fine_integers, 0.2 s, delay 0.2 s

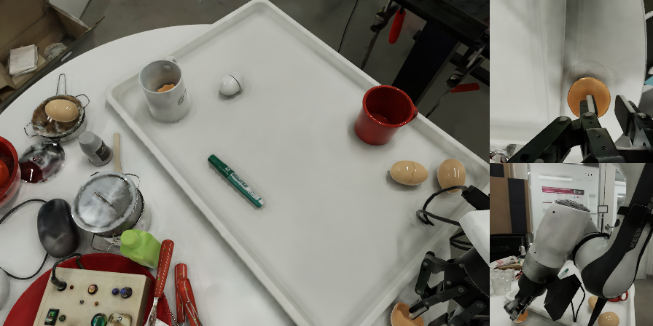R 631 301 44, 50 2 -86, -6 100 -1, 26. Camera 841 148 596, -30 -34 -89, -74 67 0
63064,30123,4412,-814,26118,47,2567

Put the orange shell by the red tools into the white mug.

63806,30437,3209,-451,26224,115,0
